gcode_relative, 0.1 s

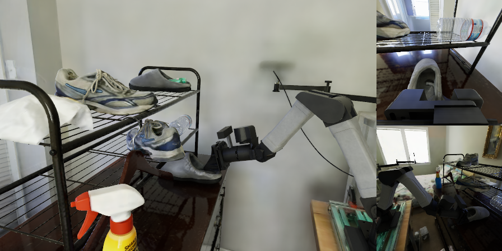R 524 -189 38, 94 -11 -32, -12 -99 1, 17. Camera 286 677 453, 34 -90 -27, -93 -36 3

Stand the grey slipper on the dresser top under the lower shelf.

G91 G1 X-0.4 Y-0.2 Z0.1 A0.0 B0.0 C0.0 S0.0
